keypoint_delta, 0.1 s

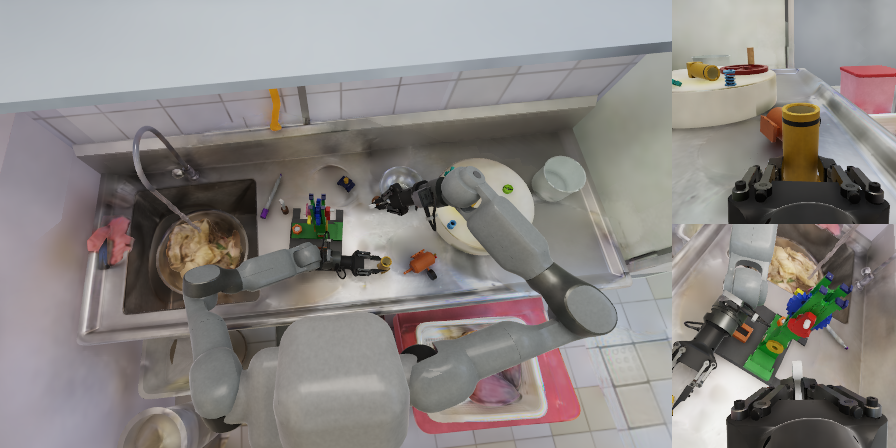R 101 978 411, -62 76 16, -35 -46 82, 10. L 155 1234 281, 97 26 -2, -2 0 -100, 38. Camera 1285, -1 94 34, 100 2 0

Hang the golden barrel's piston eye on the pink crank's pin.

R500500500496496508503505492 L500479500501500538500500462
